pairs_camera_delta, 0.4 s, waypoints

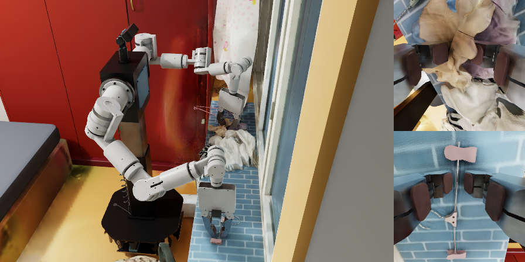R 95 465 1565, 5 85 52, -98 -7 20, 32. L 193 -26 2224, -6 69 72, 83 44 -35, 21. Camera 1276, 0 -83 -56

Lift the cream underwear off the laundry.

R: position x=+0 y=+0 z=+0 rotation rx=+0.0 ry=+0.1 rz=+0.0 | L: position x=-1 y=+6 z=+10 rotation rx=+0.5 ry=+0.0 rz=+0.0 grip=-17
